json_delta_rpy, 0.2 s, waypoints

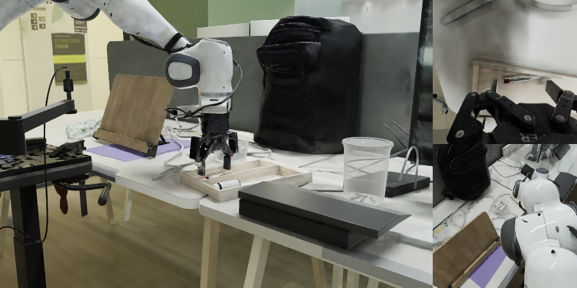R 378 -623 20, -1 1 -100, 100 -7 -1, 88. Camera -435 -1421 337, 70 68 -21, 70 -72 0

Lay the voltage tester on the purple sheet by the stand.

{"arm": {"position": {"x": 3.9, "y": -2.6, "z": -9.9}, "rotation": {"roll": -0.2, "pitch": -0.7, "yaw": 0.0}, "grip": 1.00}}
